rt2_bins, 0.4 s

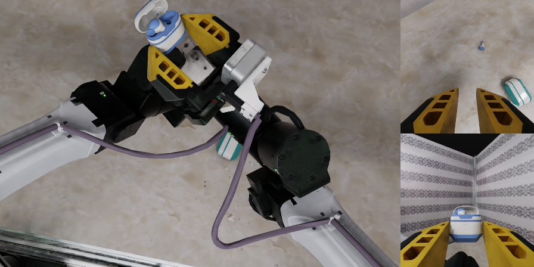R 345 45 378, 45 79 42, 87 -50 0, 44. L 397 38 91, 52 -39 -76, -63 -78 -3, 22. Camera 154 -24 769, 23 4 -97, 19 -98 0

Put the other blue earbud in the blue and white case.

0 127 128 129 128 128 128 255 143 97 112 121 126 137 194
